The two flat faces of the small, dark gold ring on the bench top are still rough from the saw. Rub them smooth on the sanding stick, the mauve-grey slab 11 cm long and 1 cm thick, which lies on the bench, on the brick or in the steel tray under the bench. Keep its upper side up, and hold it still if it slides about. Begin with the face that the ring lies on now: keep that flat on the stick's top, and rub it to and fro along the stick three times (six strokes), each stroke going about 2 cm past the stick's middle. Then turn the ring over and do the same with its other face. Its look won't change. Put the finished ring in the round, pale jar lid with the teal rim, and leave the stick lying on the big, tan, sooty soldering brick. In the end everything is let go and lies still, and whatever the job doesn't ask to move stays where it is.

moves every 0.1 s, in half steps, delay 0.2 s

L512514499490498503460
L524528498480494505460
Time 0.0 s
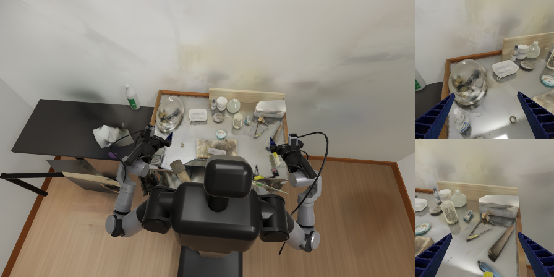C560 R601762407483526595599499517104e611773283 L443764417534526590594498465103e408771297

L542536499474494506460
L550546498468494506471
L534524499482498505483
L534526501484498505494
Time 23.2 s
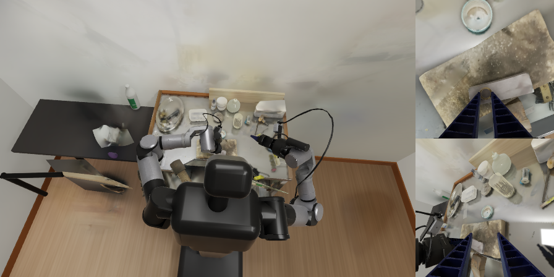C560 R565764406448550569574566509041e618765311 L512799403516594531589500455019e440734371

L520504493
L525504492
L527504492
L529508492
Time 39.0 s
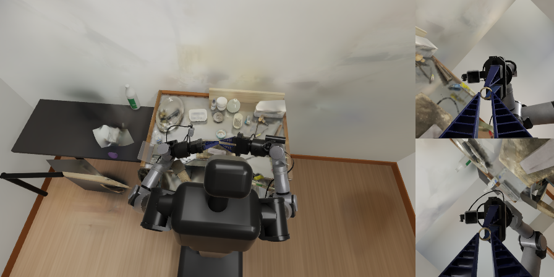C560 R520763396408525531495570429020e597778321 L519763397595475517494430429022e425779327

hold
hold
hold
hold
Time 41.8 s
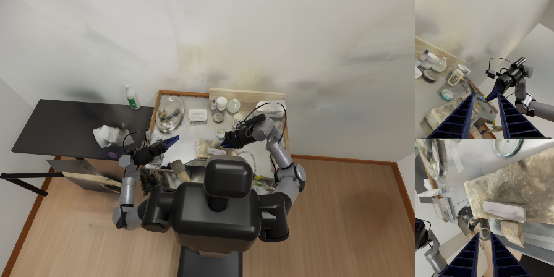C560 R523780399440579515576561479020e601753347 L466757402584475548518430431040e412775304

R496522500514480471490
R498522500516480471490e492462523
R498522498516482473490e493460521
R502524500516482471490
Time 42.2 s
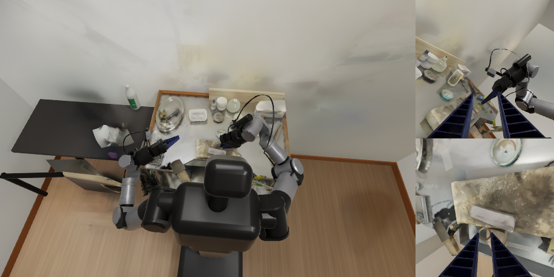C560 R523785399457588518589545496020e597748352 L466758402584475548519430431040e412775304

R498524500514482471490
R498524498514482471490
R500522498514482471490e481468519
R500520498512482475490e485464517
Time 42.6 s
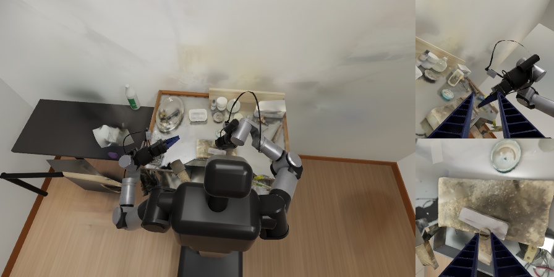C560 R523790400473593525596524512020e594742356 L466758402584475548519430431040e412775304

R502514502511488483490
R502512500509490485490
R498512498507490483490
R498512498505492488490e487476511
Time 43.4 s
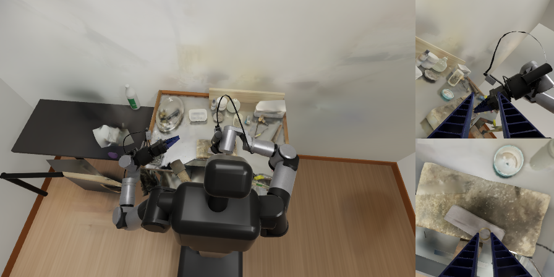C560 R523796400491594533596500528020e589734361 L466758402584475548519430431040e412775304

hold
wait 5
R504502498
R506504496
R506506496500502500490
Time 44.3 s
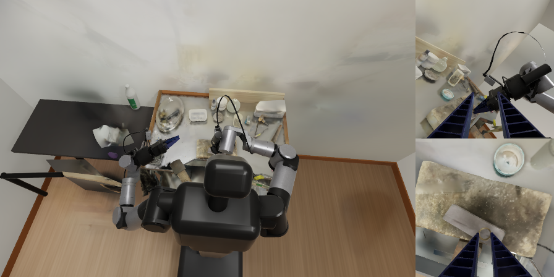C560 R523797400491594533596499528020e589735361 L466758402584475548519430431040e412775304

R506508496
R504508496e508488499
R500506498e506486502
R498502500
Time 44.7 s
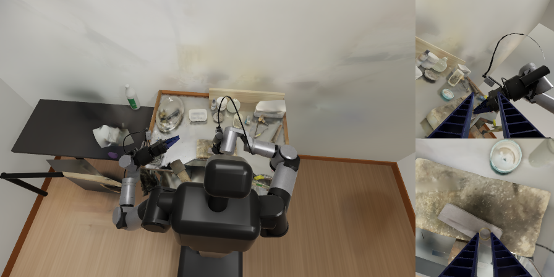C560 R525798399491594533596500527020e590735360 L466758402584475548519430431040e412775304

R498504498
R498504498
R498506498
R500508498
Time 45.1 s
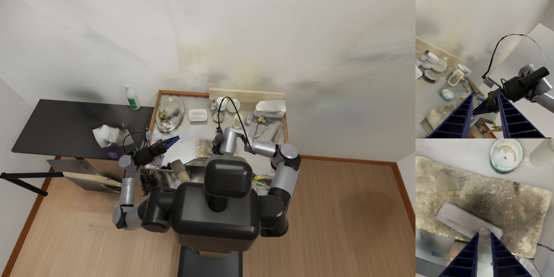C560 R525799399491594533596499527020e590734360 L466758402584475548519430431040e412775304

R500500500
R500500500
R500498500
R500498498
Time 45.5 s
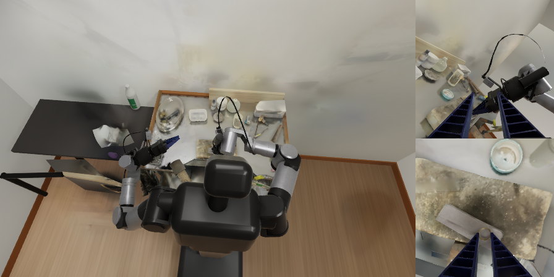C560 R525799400491594534596499527020e590734360 L466758402584475548519430431040e412775304

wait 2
R497498492
R495500486
R485500493
R478504504
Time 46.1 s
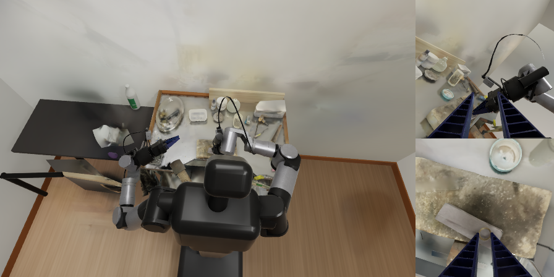C560 R525799399491594533596499527020e590734360 L466758402584475548519430431040e412775304

R475504510
R473502508
R470502506
R470504506
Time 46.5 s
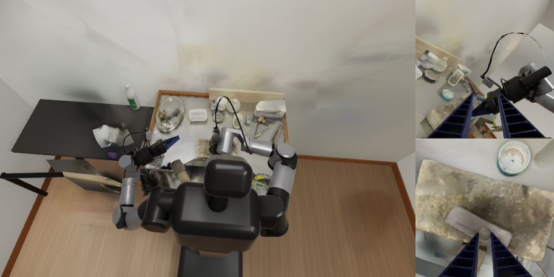C560 R520799400491594533596499527020e586734362 L466758402584475548519430431040e412775304

R474504506
R478502506
R484502503e486488505
R488502501e492488505
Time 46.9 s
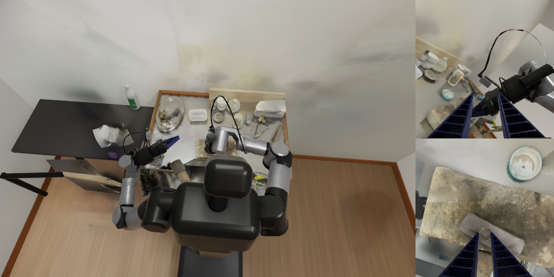C560 R515799401491594533596499527020e581734363 L466758402584475548519430431040e412775304

R498502500
R504504498
R514504495
R521504492
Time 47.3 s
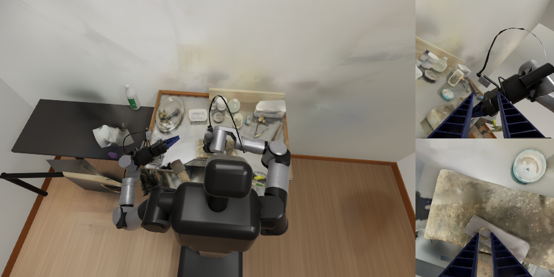C560 R513799402491594533596499527020e579732364 L466758402584475548519430431040e412775304

R527504490
R529504490
R531504488
R531504488
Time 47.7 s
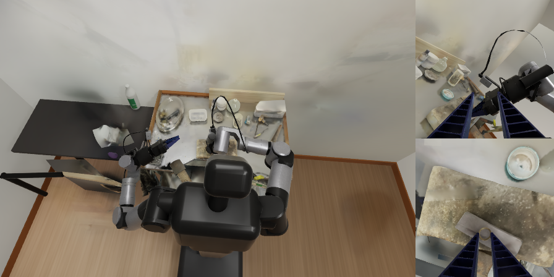C560 R517799401491594534596499527020e583732363 L466758402584475548519430431040e412775304

R527504488
R523504490
R515506491
R512504493
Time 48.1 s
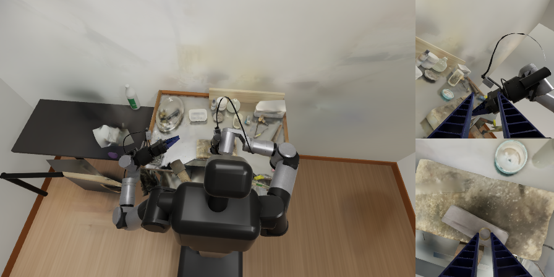C560 R523799400491594534596499527020e589732361 L466758402584475548519430431040e412775304

R504504496
R498504496
R488504499
R480504501
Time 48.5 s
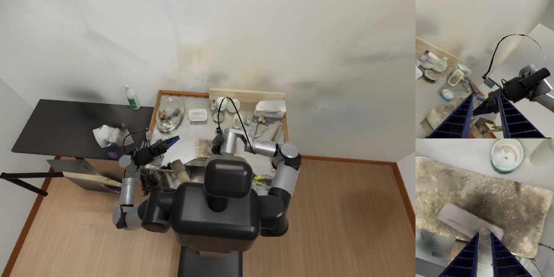C560 R525799399491594534596499527020e590732361 L466758402584475548519430431040e412775304

R474502504
R472500504
R470500504
R470502506
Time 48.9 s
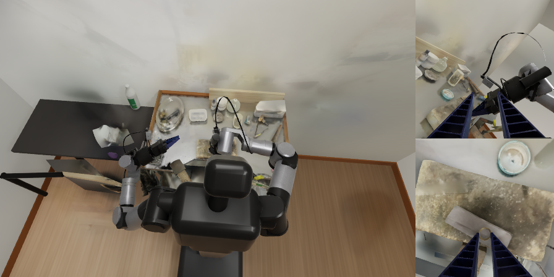C560 R520799400491594533596500527020e586732362 L466758402584475548519430431040e412775304

R475504508
R479504508
R484502503
R490500501
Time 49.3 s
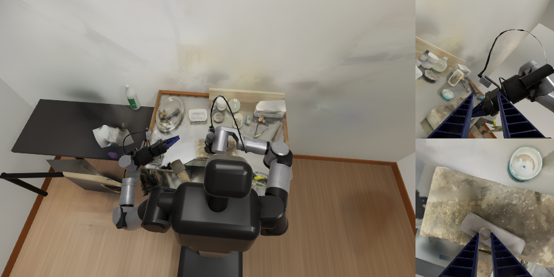C560 R515799401491594533596500527020e581732363 L466758402584475548519430431040e412775304

R498502498
R504502498
R514504495
R520504495
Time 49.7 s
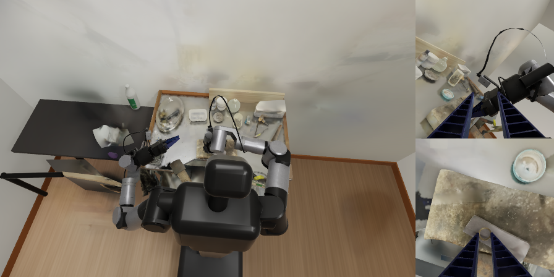C560 R513799402491594533596499527020e579732364 L466758402584475548519430431040e412775304

R525504492
R529504490
R531506488
R531506488
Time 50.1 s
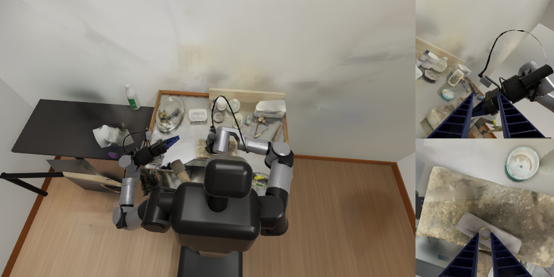C560 R516799401491594534596500527020e583732363 L466758402584475548519430431040e412775304

R527504488
R525506488
R517504491
R512504493
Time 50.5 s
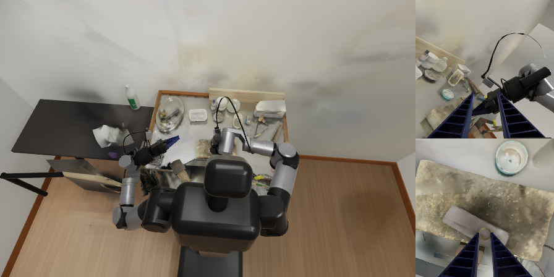C560 R522799400491594534596500527020e588732361 L466758402584475548519430431040e412775304

R504504494
R498506496
R490506499
R480504501
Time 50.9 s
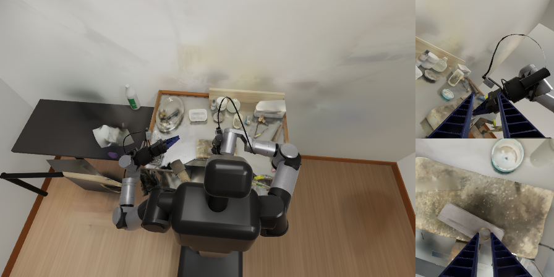C560 R524799399491594534596500527020e590732361 L466758402584475548519430431040e412775304

R474502502
R472502502
R472502504
R472502506
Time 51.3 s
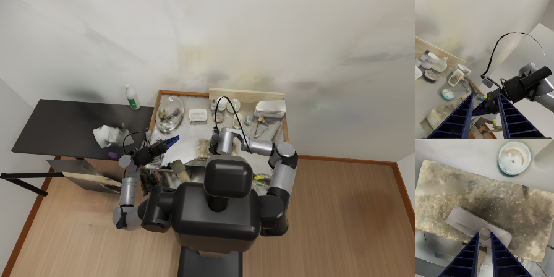C560 R521799400491594534596499527020e587732362 L466758402584475548519430431040e412775304

R474500506
R476500506
R484500503
R490504503
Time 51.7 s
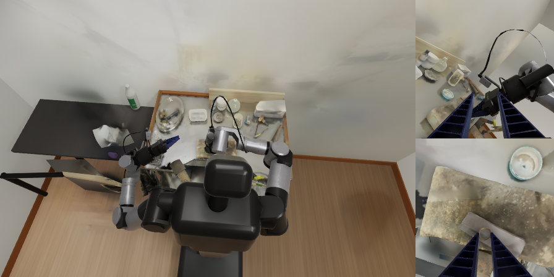C560 R514799401491594533596500527020e581732363 L466758402584475548519430431040e412775304

R500504502
R506504500
R514504497
R521504492
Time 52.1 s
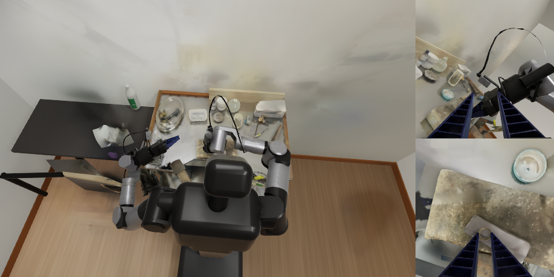C560 R513799402491594533596500527020e579732364 L466758402584475548519430431040e412775304

R527504490
R529504490
R518504493
R515506491
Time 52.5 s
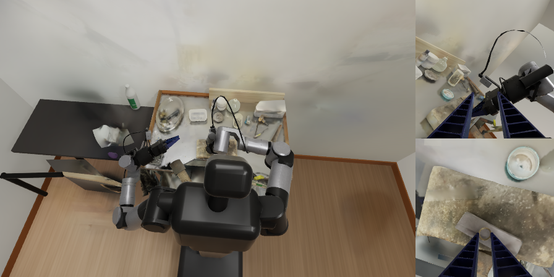C560 R517799401491594534596500527020e583732363 L466758402584475548519430431040e412775304

R519506491
R521504490
R514504493
R512506493
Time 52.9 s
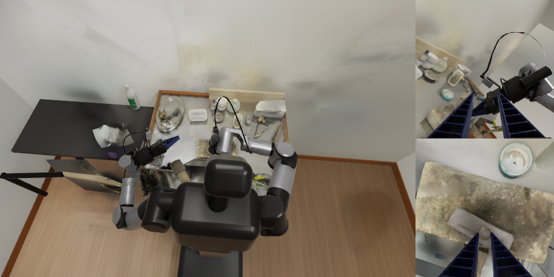C560 R520799400491594534596500527020e587732362 L466758402584475548519430431040e412775304

R514506493
R515504491
R513504491
R510504493
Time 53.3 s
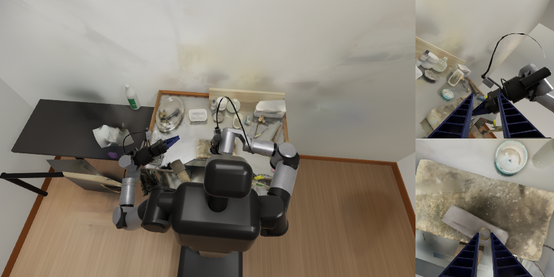C560 R523799400491594534596500527020e589732361 L466758402584475548519430431040e412775304

R510504493
R508504493
R504504496
R502504496
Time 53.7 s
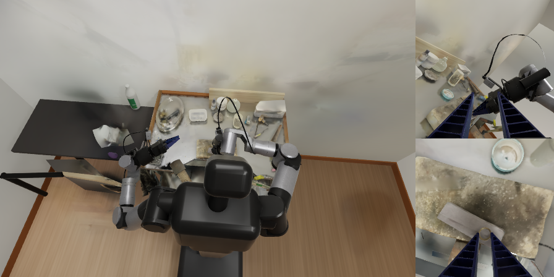C560 R524799399491594534596500527020e591732361 L466758402584475548519430431040e412775304

R502504496
R500500500
hold
hold
hold
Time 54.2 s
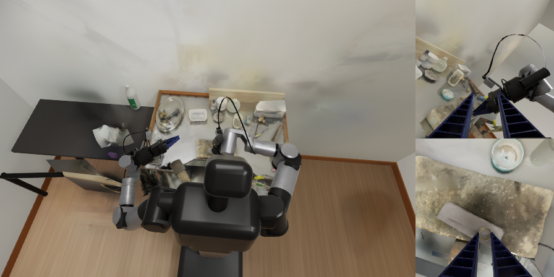C560 R525799399491594533596500527020e591732360 L466758402584475548519430431040e412775304

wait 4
R500492500
R500482500
R497468518
R499458536
